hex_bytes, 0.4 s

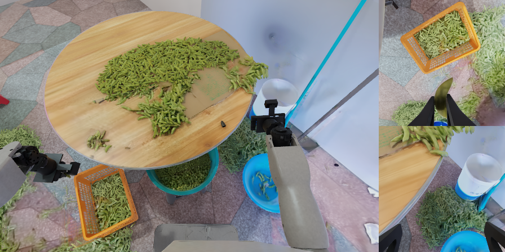R 342 711 439, 8 60 79, 99 -14 0, 89. L -485 740 188, 1 100 0, -4 0 -100, 13. Base. Camera 799, 1 88 48, 100 -1 0

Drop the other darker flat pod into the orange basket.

8008008008008008000264C392382F7FD7E4805DE9800800800
